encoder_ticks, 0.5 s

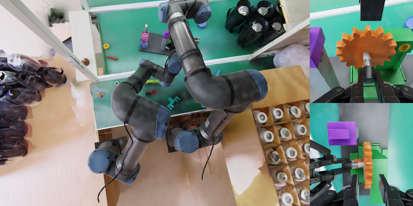R joints -87 -117 -74 -79 91 -70, 686 -336 201, 0 1 -100, 95 -31 0, 33. L joints -125 -134 -91 7 102 -12, 634 -321 114, 75 -29 -60, -35 -94 3, 19. Camera 140 -14 994, 13 -11 -99, -18 -98 8
1056,712,1211,1147,3081,1248,33,620,526,1015,2128,3204,1917,19

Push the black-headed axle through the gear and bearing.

1056,712,1211,1147,3081,1248,33,620,523,1018,2129,3205,1918,0
